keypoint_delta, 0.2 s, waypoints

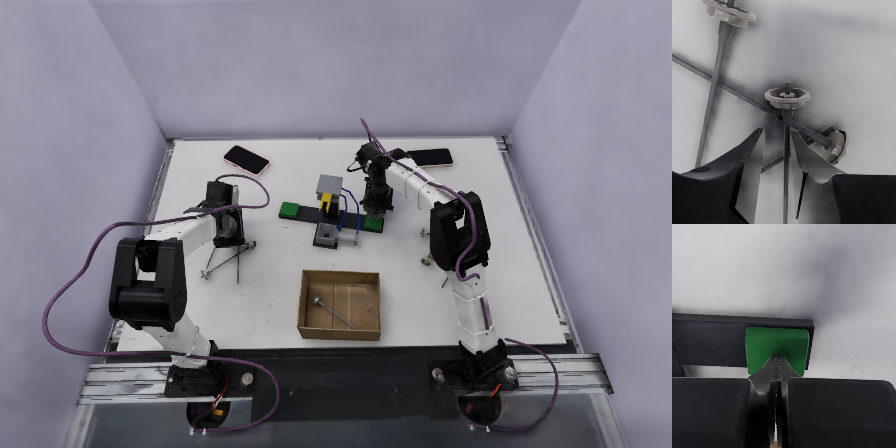R 109 884 585, 3 97 25, 99 1 -15, 0. L -286 900 509, -6 89 45, 99 0 14, 24. Camera 926, 0 85 53, 100 0 0

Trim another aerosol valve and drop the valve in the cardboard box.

R500500500 L499493505507505491496505490
